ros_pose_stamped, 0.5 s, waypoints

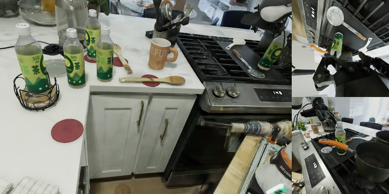R 336 -477 206, -20 -62 -76, 97 -20 -10, 88. Camera 210 625 461, 44 -64 -63, -74 -66 15
pose: {position: {x: 0.3360, y: -0.4770, z: 0.2059}, orientation: {x: 0.716, y: 0.606, z: -0.296, w: 0.181}}
gripper: {position: 0.0885}

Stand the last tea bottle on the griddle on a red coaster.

pose: {position: {x: 0.3015, y: -0.4772, z: 0.1801}, orientation: {x: 0.760, y: 0.431, z: -0.423, w: 0.239}}
